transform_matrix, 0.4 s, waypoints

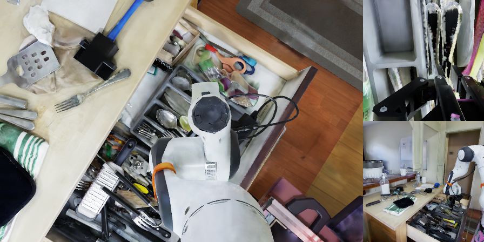R 375 -277 -144, -5 0 -100, 0 100 0, 16. Camera 411 -227 750, 2 -1 -100, -75 -66 -1
matrix: -0.999 0.005 -0.048 0.375 0.005 1.000 0.002 -0.277 0.048 0.002 -0.999 -0.144; gripper: 0.016

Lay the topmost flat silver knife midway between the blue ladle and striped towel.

matrix: -0.998 0.012 -0.054 0.370 0.012 1.000 0.007 -0.270 0.054 0.007 -0.999 -0.079; gripper: 0.000
